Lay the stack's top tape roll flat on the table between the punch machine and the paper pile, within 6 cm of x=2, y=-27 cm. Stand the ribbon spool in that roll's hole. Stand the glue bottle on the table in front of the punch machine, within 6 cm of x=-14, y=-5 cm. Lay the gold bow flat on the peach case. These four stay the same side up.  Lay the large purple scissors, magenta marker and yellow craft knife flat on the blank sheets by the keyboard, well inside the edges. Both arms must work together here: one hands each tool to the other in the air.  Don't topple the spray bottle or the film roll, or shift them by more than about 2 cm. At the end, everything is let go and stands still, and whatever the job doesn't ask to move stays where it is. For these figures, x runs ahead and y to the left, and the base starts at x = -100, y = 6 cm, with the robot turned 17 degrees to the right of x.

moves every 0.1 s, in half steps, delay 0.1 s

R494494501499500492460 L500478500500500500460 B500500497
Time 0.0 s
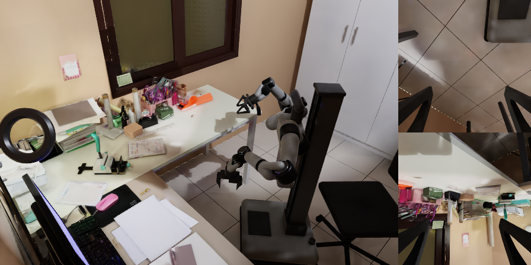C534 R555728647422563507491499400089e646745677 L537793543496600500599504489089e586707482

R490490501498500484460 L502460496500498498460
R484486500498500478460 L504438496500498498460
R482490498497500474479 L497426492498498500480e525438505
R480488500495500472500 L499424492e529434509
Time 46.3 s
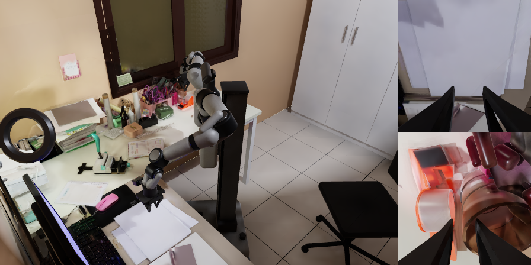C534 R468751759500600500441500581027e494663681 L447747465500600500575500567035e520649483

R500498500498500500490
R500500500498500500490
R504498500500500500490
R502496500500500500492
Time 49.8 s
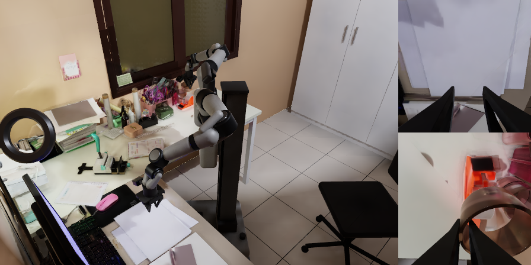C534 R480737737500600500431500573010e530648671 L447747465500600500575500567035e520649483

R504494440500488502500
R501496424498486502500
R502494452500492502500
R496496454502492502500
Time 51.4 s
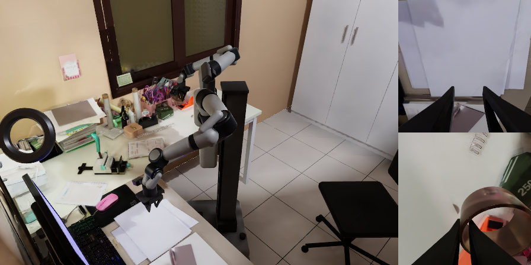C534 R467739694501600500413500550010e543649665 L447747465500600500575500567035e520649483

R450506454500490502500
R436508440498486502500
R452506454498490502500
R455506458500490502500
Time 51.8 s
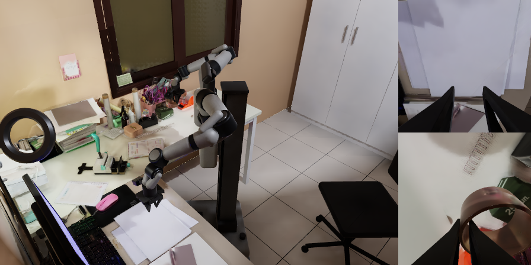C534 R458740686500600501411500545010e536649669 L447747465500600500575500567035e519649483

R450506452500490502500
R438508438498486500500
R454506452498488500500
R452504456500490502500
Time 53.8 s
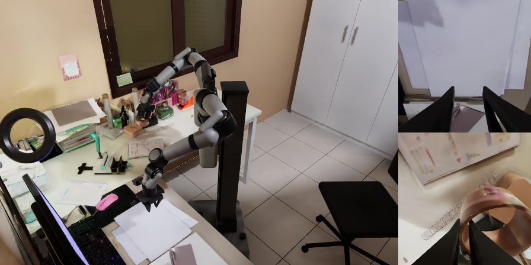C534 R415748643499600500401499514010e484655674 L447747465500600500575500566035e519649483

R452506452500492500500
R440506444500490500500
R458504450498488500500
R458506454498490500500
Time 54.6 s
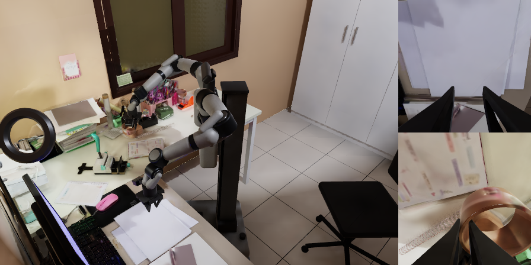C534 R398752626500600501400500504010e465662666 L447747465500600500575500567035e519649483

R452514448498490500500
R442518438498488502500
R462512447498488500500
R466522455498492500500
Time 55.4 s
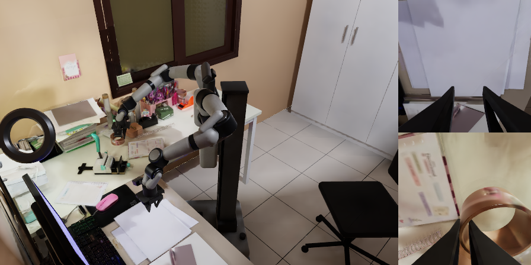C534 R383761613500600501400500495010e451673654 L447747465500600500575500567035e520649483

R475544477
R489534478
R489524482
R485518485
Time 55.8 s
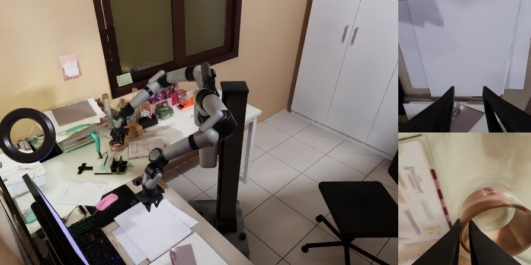C534 R380770610501600501400501495010e448680650 L447747465500600500575500567035e520649483

R490518488
R494512488
R494502490
R492496492498498502520
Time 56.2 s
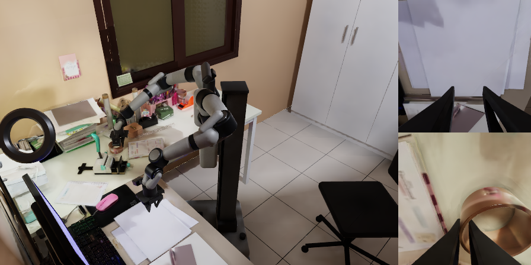C534 R380773610501600501400501495010e447682649 L447747465500600500575500567035e520649483

R492494490498498502520
R492494490498498502514
R492496492
R494496494
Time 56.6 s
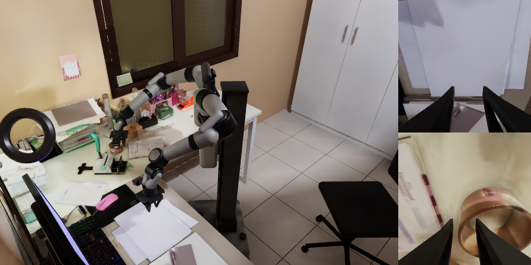C534 R379773609501600501400501495028e447682649 L447747465500600500575500567035e520649483

R496496498
R498496498
R500484498
R502470500
R506440504
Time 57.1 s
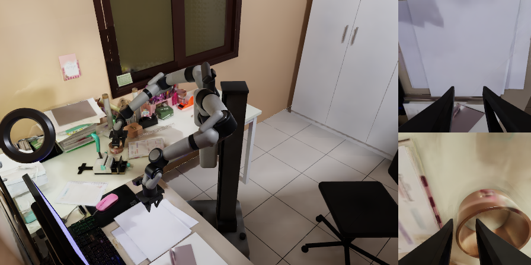C534 R378772608500600500400500494028e447681649 L447747465500600500575500567035e520649483

R510418506
R507428514
R505448514
R510476508
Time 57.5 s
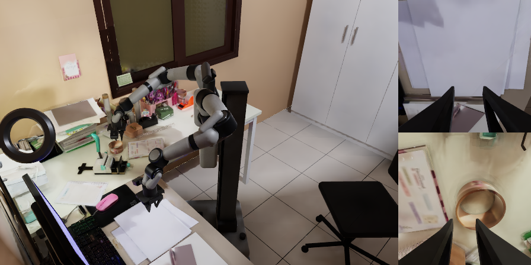C534 R378758608498600500400497493028e449674651 L447747465500600500575500567035e520649483

R510492504
R510500504
R510500504
R510500504
R510500504
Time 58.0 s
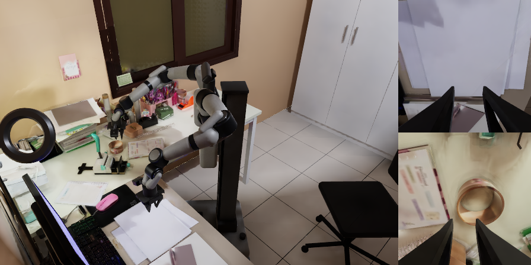C534 R378757608498600500400498493028e449673651 L447747465500600500575500567035e520649483

R508500504
R506500504
hold
hold
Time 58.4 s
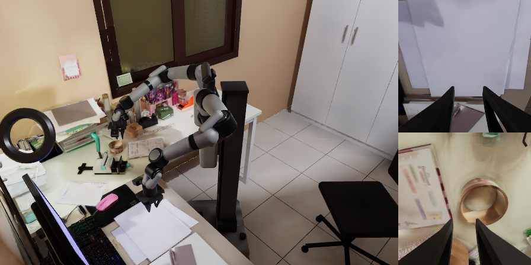C534 R379757609499600500400499494028e450673651 L447747465500600500575500567035e520649483

hold
hold
R509494514506494502531
R521490529512490504531
R530482549518484507520
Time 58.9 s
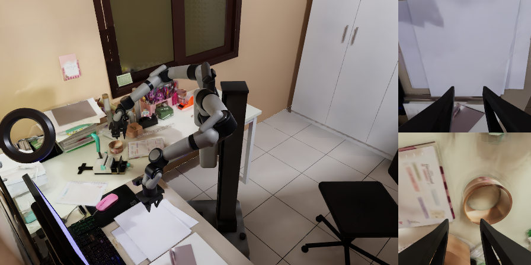C534 R382757610500600502400500492047e451671653 L447747465500600500575500567035e520649483

R530476561522482511500
R522476553518484511500
R522476549518484511500
R526476553520480511500
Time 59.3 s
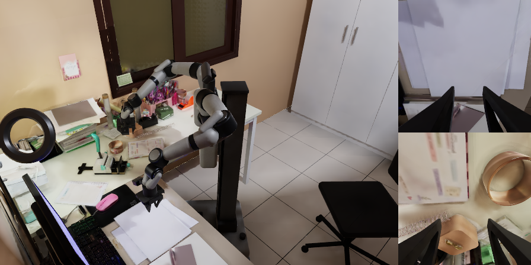C534 R389755620496599515402499482058e457665658 L447747465500600500575500567035e520649483

R524478547518482511500
R522476549518482511500
R526474551522480511500
R524478545518482509500
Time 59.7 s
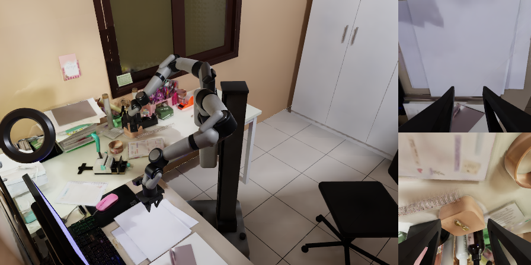C534 R397752631489595528405497470058e464658661 L447747465500600500575500567035e520649483

R522476547518482511500
R526474551520478511500
R526480547518482509500
R518480549516482511500
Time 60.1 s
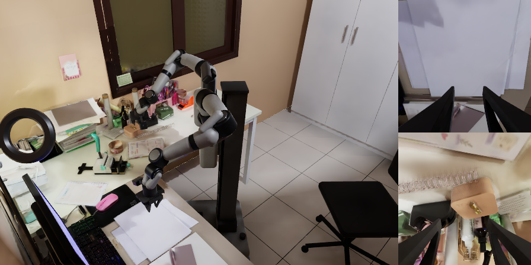C534 R404750641481590539409499459058e472652664 L447747465500600500575500567035e520649483

R516480555518480511500
R522484561518482509500
R514488563516484511500
R506490562516482511500
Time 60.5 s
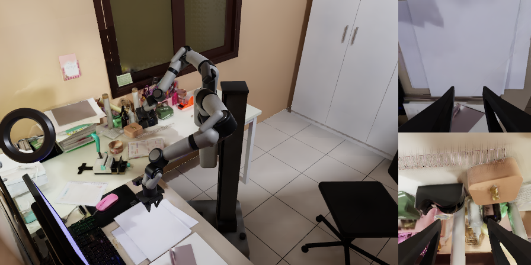C534 R409748653472584547414500450058e480649667 L447747465500600500575500567035e520649483

R507494570516484509500
R502492544510490506500
R494494548508492508500e529508521
R488498560510488508500e531514523
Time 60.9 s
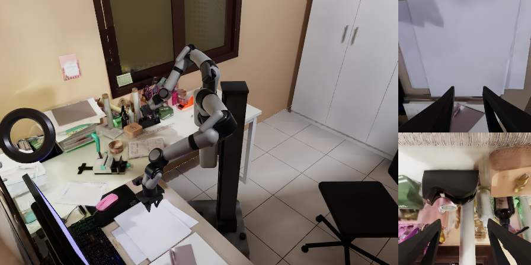C534 R412748664465578552418501443058e487648669 L447747465500600500575500567035e520649483

R499510578510490506500
R506514554506494502500
R500510550506494504500
R492506550506490504500
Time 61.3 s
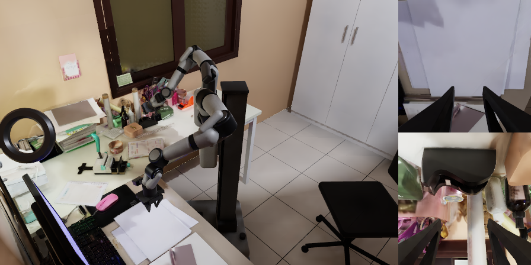C534 R411748676458573554421500439058e492650672 L447747465500600500575500567035e520649483

R494506558508492504500e517516517
R500510548506494502500e517518519
R503510536504496502500
R501508528
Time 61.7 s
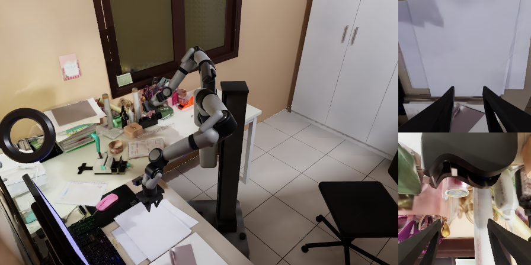C534 R410750685454570555423500436058e494652674 L447747465500600500575500567035e519649483

R495502524504496502500
R495502520504496502500
R495502516
R495500516502496502500
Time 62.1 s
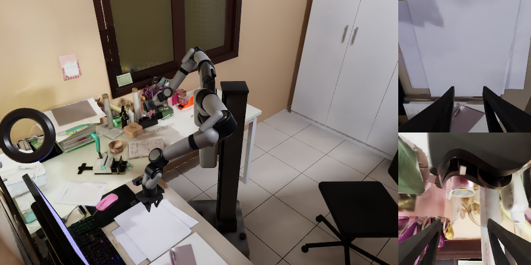C534 R410751689453569555424500435058e494653675 L447747465500600500575500567035e519649483

R495500516e508508508
R495500518504496502500e508508508
R501504514
R504506502
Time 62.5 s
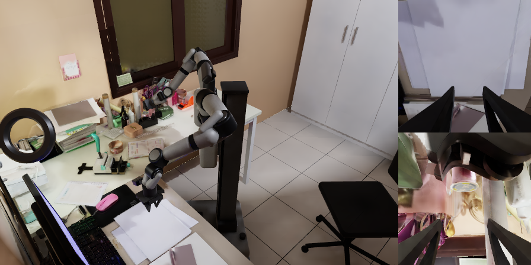C534 R409750692451566556424499435058e495654676 L447747465500600500575500567035e519649483

hold
hold
hold
hold
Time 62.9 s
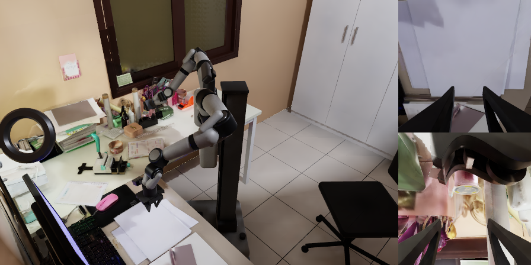C534 R409751692451567556424499435058e495654676 L447747465500600500575500567035e520649483

hold
hold
hold
hold
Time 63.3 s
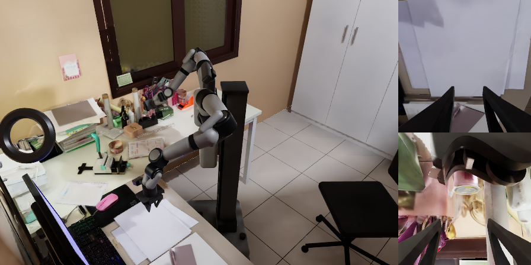C534 R409751692451567556425500434058e495654676 L447747465500600500575500567035e519649483

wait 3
R494512504494498496500
R490524508490498492500
R483544517485502485500
R477556515481502481500
R478550509484500487500
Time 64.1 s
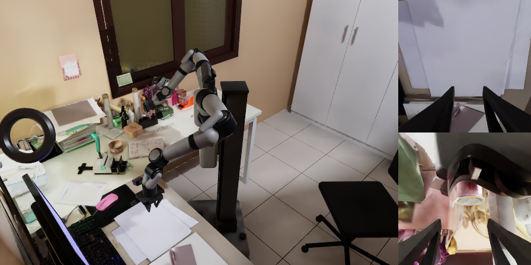C534 R408757695456574550425500434058e492656676 L447747465500600500575500567035e519649483

R486536507492500494500
R490526508
R484520507
R482516505
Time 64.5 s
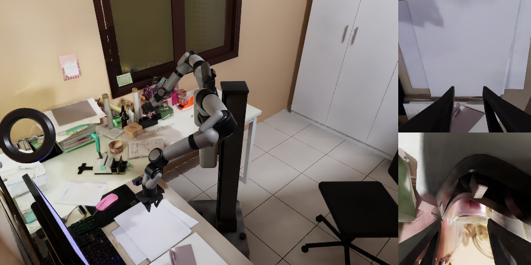C534 R405764698459578547425501434058e486660676 L447747465500600500575500567035e519649483

R488520504
R496516500
R498506498
R494496496498500500495
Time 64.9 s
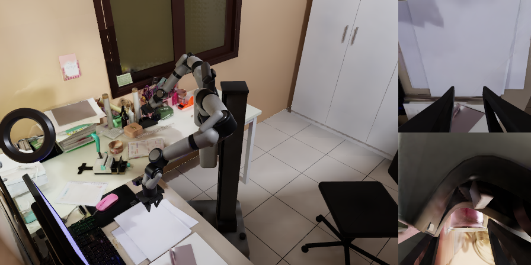C534 R404767700459579547425501433058e484662676 L447747465500600500575500567035e519649483

R494496496498500500495
R494496498498500502490
R494498498500500502490
R496496498500500500490
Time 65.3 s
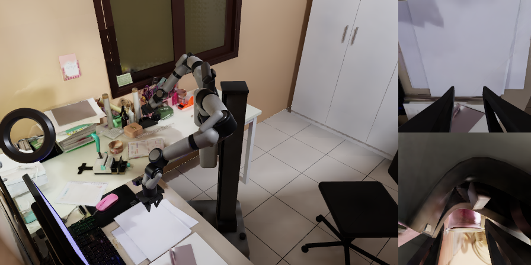C534 R404767699459579546426501433051e484662676 L447747465500600500575500567035e519649483

R498496498500502500490
R498496500500502500495
R500498500500500500495
R502478498500500500495
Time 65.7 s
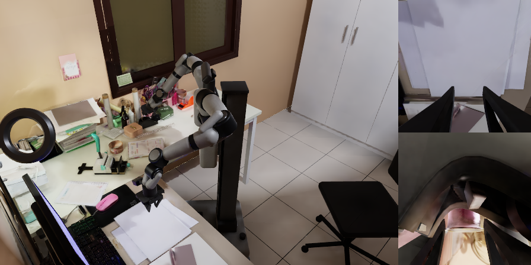C534 R403767699459579546425500433048e484661676 L447747465500600500575500567035e519649483

R504456498500500500505
R504418498
R508394504
R508400508
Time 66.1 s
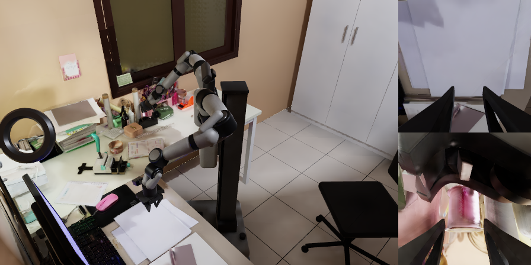C534 R403757697459579545426500433048e488657676 L447747465500600500575500567035e519649483

R508420506
R508458502
R506484502
R506498502
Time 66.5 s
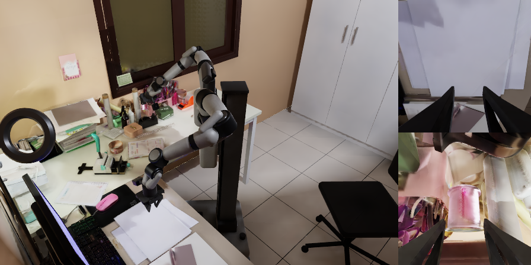C534 R403745698459579546426500433048e496652675 L447747465500600500575500567035e519649483

R506500500
R506500500
R506500502
R506498502
R504498500
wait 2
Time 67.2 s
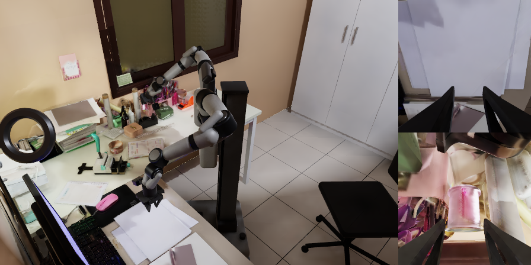C534 R404745699459579546425500433048e496652676 L447747465500600500575500567035e519649483

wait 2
R511496480500496500500
R522494459500492500500
R530494443500488500500
R528488445502490504500
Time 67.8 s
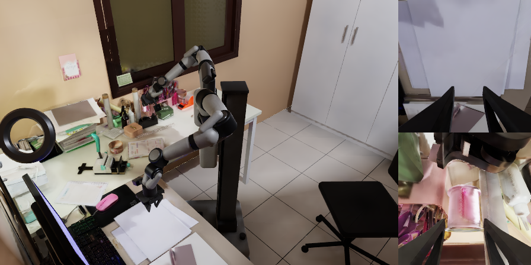C534 R407746692459580543428500430048e499651675 L447747465500600500575500567035e519649483

R528486441504490504500
R517488463502492504500
R509488460502492504500
R508488450502490504500
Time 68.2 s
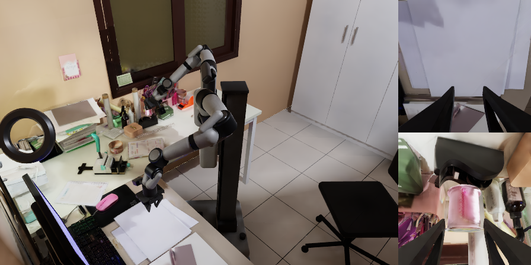C534 R413745681455580540433500426048e505650675 L447747465500600500575500567035e519649483

R513492426502484502500
R506494456502490502500
R493492460502492502500
R484494445502490504500
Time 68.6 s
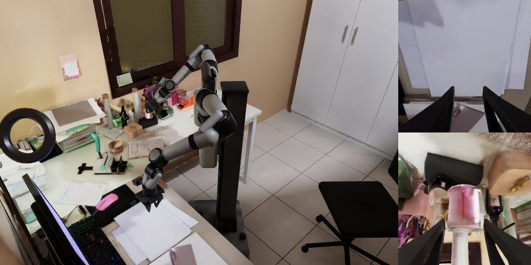C534 R415745670452580536439500421048e506649675 L447747465500600500575500567035e519649483

R479496425502484504500
R484498443500488502500
R476502453502490500500
R464502449502490502500
